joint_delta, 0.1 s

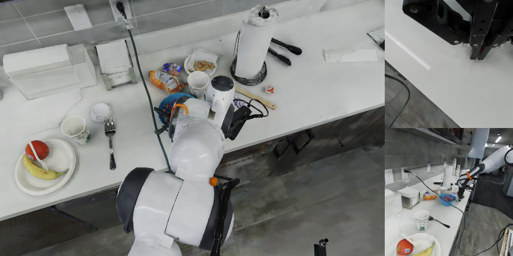R joints -24 27 6 -109 -4 136 -74, 600 -199 13, 1 1 -100, 84 -55 0, 6. Camera 101 -113 1037, 45 0 -89, 1 -100 0

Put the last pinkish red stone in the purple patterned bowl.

R502500498500498500502494
